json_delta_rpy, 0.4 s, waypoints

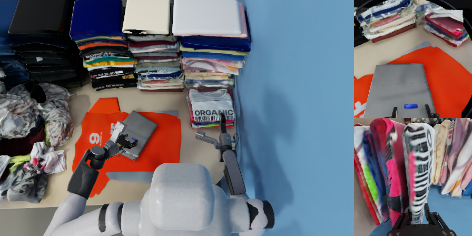R 504 -229 134, 94 -8 -34, 33 -3 94, 24. L 404 261 87, 58 -41 -71, -57 -82 0, 59. Camera -32 32 1252, 43 -2 -90, -2 -100 1

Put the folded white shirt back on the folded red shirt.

{"right": {"position": {"x": -1.9, "y": -1.1, "z": -17.9}, "rotation": {"roll": 0.4, "pitch": 1.5, "yaw": 0.0}, "grip": 0.00}, "left": {"position": {"x": 0.0, "y": 0.1, "z": -0.1}, "rotation": {"roll": 0.0, "pitch": -0.1, "yaw": 0.0}, "grip": 0.85}}
